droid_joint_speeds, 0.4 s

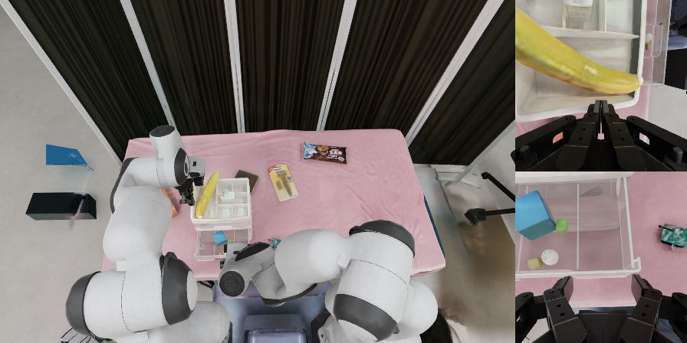R joints -40 0 101 -154 -63 153 74, 236 109 97, 45 -1 -89, -2 -100 0, 65. L joints 1 -13 5 -137 -2 113 50, 409 284 246, -19 -6 -98, -98 -1 19, 2. Camera -99 26 1244, 53 1 -85, -1 -100 -2

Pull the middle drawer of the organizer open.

[0.06, -0.04, -0.05, 0.01, 0.06, 0.02, -0.04, 0.00, 0.00, 0.00, 0.00, 0.00, 0.00, 0.00, 0.00, 0.99]
